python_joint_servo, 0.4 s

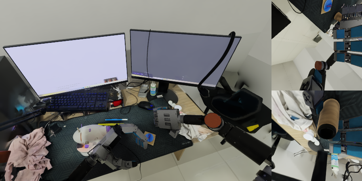R joints 138 -91 44 43 -99 36 -119, 617 -209 56, 63 -56 -53, -68 -74 -3, 31, tips -99 -61 139, -103 -117 138, -66 -116 124, -43 -136 124. L joints -115 -79 0 97 97 -48 15, 335 2 225, -34 -77 -54, 92 -40 -2, 52, tips -102 61 138, -107 128 140, -78 141 138, -49 152 132. Torso joints 525. Base. Camera 128 1 743, 75 1 -66, 0 -100 -1
right.servo_j([2.406, -1.592, 0.761, 0.748, -1.730, 0.623, -2.080])
right.gripper.move(0.031)
right.move_thumb(-0.099, -0.061, 0.139)
right.move_index(-0.103, -0.117, 0.138)
right.move_middle(-0.066, -0.116, 0.124)
right.move_ring(-0.043, -0.136, 0.124)
left.servo_j([-2.010, -1.383, 0.006, 1.692, 1.686, -0.845, 0.264])
left.gripper.move(0.052)
left.move_thumb(-0.102, 0.061, 0.138)
left.move_index(-0.107, 0.128, 0.140)
left.move_middle(-0.078, 0.141, 0.138)
left.move_ring(-0.049, 0.152, 0.132)
torso.move(0.525)
base.move(0.000, 0.000, 0.000)

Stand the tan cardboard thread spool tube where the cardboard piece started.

right.servo_j([2.392, -1.588, 0.766, 0.752, -1.726, 0.619, -2.093])
right.gripper.move(0.068)
right.move_thumb(-0.099, -0.056, 0.142)
right.move_index(-0.116, -0.135, 0.144)
right.move_middle(-0.088, -0.150, 0.140)
right.move_ring(-0.061, -0.168, 0.138)
left.gripper.move(0.055)
left.move_thumb(-0.102, 0.062, 0.138)
left.move_index(-0.107, 0.127, 0.140)
